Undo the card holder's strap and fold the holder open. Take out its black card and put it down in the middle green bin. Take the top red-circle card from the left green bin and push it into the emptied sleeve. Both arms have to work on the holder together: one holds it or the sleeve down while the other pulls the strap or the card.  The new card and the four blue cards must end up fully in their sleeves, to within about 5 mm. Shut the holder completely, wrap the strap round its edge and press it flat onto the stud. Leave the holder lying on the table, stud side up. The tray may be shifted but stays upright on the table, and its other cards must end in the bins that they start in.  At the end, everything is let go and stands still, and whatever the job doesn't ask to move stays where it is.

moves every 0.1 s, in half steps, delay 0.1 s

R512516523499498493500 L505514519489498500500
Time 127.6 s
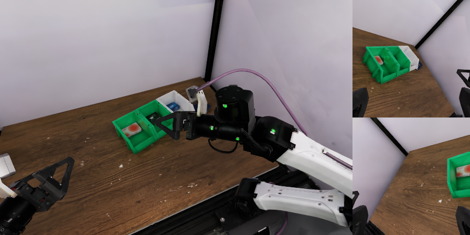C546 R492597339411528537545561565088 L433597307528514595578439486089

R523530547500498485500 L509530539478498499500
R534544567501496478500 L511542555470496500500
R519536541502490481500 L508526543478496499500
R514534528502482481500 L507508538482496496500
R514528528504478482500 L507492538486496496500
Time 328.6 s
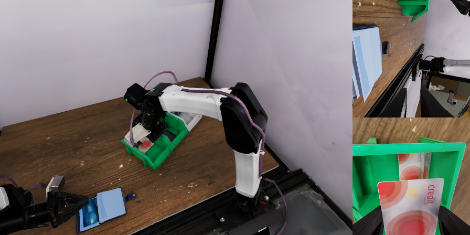C546 R469647366475595519422468554052 L430653308587526541523404513013

R498504499
R499504502
R499504502
R499504502
R499504502
R501504503
R501504503
R502506501
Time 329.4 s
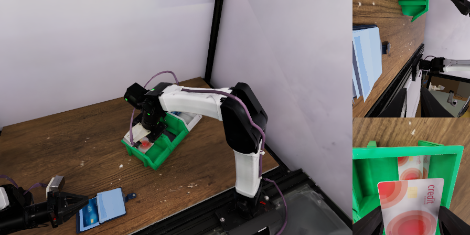C546 R469647366474595519422468554052 L430653308587526541523404513013

R502506501
R503506499
R502504501
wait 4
R497500492497516501500
R491502485493530501500
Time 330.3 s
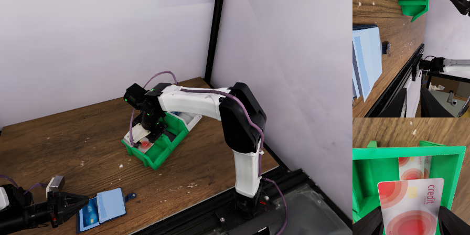C546 R469647366475595518422469555052 L430653308587526541523404513013

R487502479488544501500
R483504473487550501500
R484506471487556501500
R488506473487558499500
R490506474487560499500
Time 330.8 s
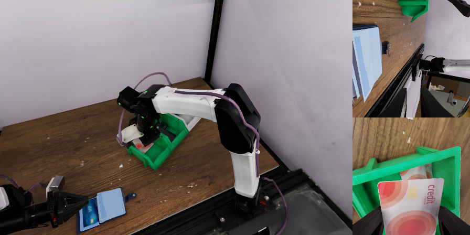C546 R466648362479596518440473576052 L430653308587526541523404513013

R489504475487560501500
R492504474485560500500
R492504474485560500500
R492506473486560498500
R491506470486560498500
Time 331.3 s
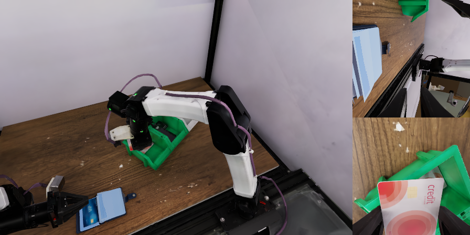C546 R462648358484597516469480593052 L430653308587526541523404513013

R493506471486560498500
R493506471487560499500
R492506473487560499500
R493506471487558499500
R490506472486558498500
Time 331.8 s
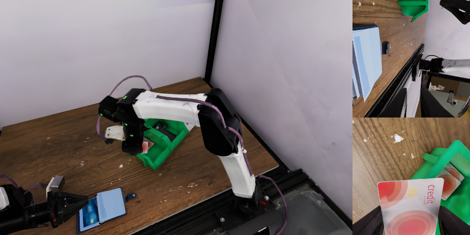C546 R460649353489599512502488599052 L430653308587526541523404513013

R491506470486558498500
R489504469485558500500
R491506466485558500500
R490504463483558499500
R490506463483558499500
